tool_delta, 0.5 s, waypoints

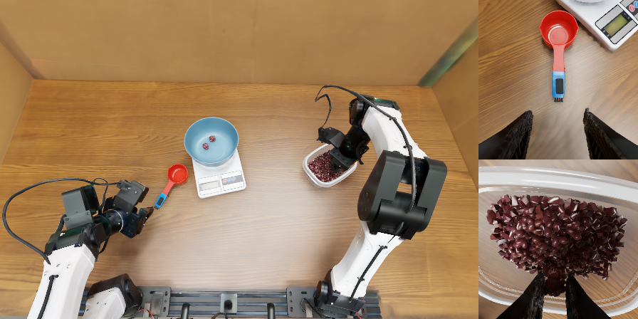R 310 723 352, -2 100 -8, 75 7 66, 17. L -259 713 219, 31 77 55, 88 0 -48, 51. Camera 799, 1 89 46, 100 -1 0

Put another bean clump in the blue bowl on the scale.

R567461431495507561496 L500500500500500500499
